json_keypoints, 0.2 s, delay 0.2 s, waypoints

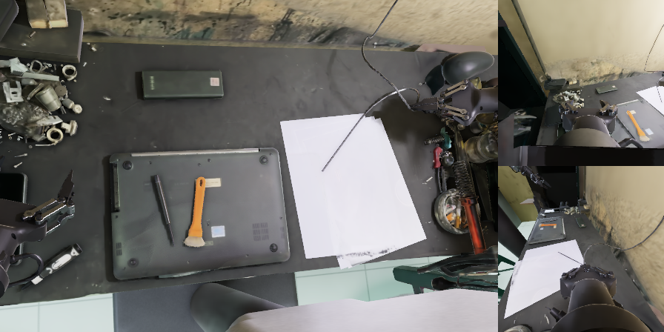R 410 -377 111, 15 71 -69, 98 -21 0, 3. L 290 332 230, 77 -22 -60, -27 -96 0, 89. Camera 154 201 846, 19 -26 -95, -10 -96 25
{"right": {"points": [391.6, -462.7, 193.2, 399.0, -374.9, 110.8, 421.3, -379.7, 110.9]}, "left": {"points": [197.2, 358.5, 301.0, 275.1, 279.8, 229.4, 304.8, 385.0, 229.6]}}

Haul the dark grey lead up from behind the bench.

{"right": {"points": [393.4, -463.3, 164.9, 400.1, -377.3, 80.9, 419.7, -381.3, 80.8]}}
